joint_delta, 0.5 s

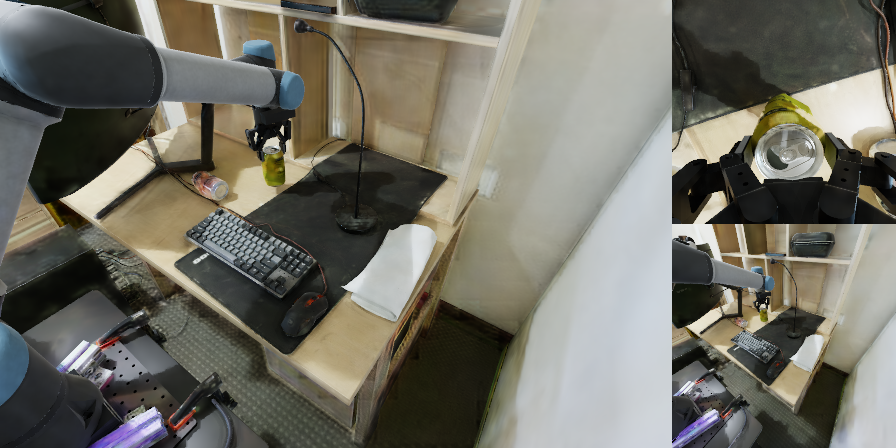R joints -175 -48 68 -110 -90 112, 737 202 135, 0 0 -100, -96 29 0, 62. Camera 105 -479 649, 62 43 -66, 58 -81 1

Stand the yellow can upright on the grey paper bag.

R450334649517500371499
